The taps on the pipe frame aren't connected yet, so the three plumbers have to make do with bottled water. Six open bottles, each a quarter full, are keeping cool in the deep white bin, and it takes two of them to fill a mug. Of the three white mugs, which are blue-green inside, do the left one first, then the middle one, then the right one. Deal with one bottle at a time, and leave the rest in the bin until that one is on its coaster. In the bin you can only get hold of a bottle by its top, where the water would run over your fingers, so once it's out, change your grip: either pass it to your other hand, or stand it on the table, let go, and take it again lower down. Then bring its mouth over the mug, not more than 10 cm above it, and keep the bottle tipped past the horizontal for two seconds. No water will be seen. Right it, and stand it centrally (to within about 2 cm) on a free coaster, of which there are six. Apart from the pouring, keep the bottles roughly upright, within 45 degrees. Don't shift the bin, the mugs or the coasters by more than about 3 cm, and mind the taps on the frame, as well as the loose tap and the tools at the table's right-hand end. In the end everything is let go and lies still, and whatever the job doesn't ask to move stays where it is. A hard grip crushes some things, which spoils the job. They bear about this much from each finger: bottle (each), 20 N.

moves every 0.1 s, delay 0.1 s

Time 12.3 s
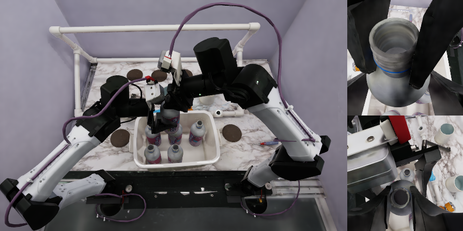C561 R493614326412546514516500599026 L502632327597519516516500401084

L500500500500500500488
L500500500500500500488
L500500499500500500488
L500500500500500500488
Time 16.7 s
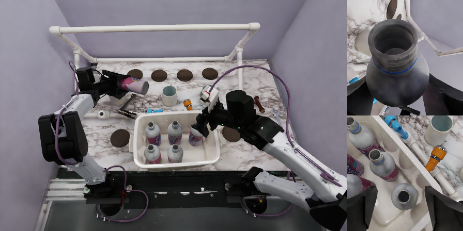C561 R523656336426546550556501583073 L446670391556542571504413549064

L499506498494499495500
L500505498497500497500
L500504497497501498500
L500504497498501498500
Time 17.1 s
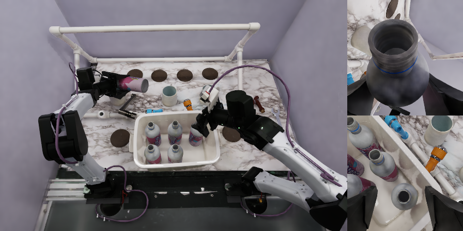C561 R523656336426546550556501583073 L446671391557544570498416554064

L500504497498501498500
L500503498498501498500
L500503497
L501503497
L502501498
L502501498
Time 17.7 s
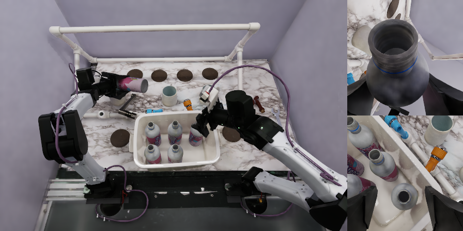C561 R523656336427546549556501583073 L445671391557544569498417555064

L502501499
hold
hold
hold
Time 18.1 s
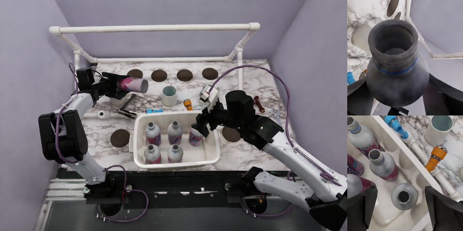C561 R523656336427546549556501583073 L446671391558544569497417556064

hold
hold
hold
hold
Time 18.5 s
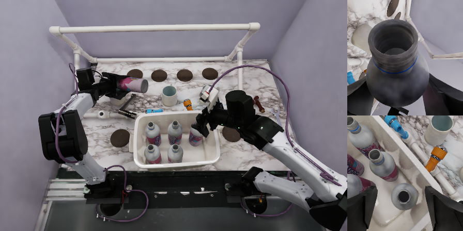C561 R523656336427546549556501583073 L446671391558544568497417556064

hold
hold
hold
hold
